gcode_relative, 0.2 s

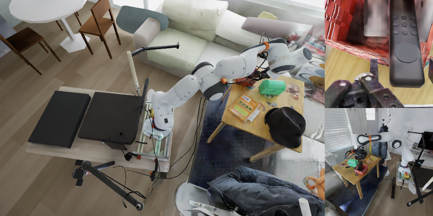R 622 357 643, -18 30 -93, 98 17 -14, 54. Camera 68 -441 1499, -7 47 -88, 99 15 0

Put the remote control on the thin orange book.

G91 G1 X0.4 Y0.0 Z-0.1 A0.0 B0.0 C0.0 S12.6
